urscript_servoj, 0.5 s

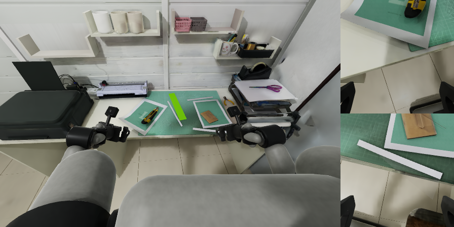R joints 26 30 11 -149 17 72 -12, 452 -220 139, 64 17 -75, 26 -96 0, 89. L joints 29 38 28 -144 25 67 -23, 446 301 142, 64 -17 -75, -25 -97 1, 90. Torso joints 702. Base. Camera 62 60 656, 70 -1 -71, -1 -100 0
servoj([0.4603, 0.5273, 0.1940, -2.5952, 0.2947, 1.2524, -0.2151]) # right
rq_move(2) # right
servoj([0.5060, 0.6605, 0.4898, -2.5111, 0.4319, 1.1694, -0.4009]) # left
rq_move(1) # left
set_torso([0.702])
set_base([0.000, 0.000, 0.0000])

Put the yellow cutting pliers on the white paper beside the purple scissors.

rq_move(2) # left
set_base([0.024, 0.003, 0.0018])
